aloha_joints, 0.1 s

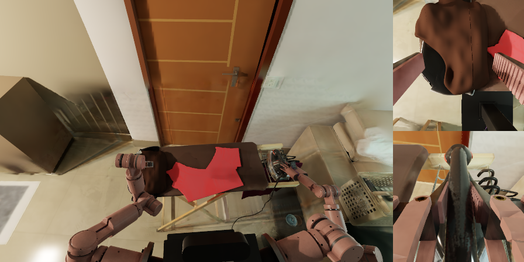R joints -123 56 138 -117 64 53 -5, 498 -559 51, 82 6 -57, 6 -100 -1, 25. L joints -141 -115 96 -118 30 144 -8, 453 324 203, 41 0 -91, 0 -100 0, 81. Camera -58 46 1129, 62 -4 -78, -7 -100 -1
[-2.467, -2.012, 1.673, -2.067, 0.527, 2.509, -0.140, 1.00, -2.143, 0.971, 2.409, -2.037, 1.116, 0.924, -0.094, 0.30]

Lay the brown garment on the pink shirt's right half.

[-2.472, -2.013, 1.659, -2.072, 0.528, 2.509, -0.126, 1.00, -2.142, 0.995, 2.351, -2.000, 1.099, 0.856, -0.133, 0.00]
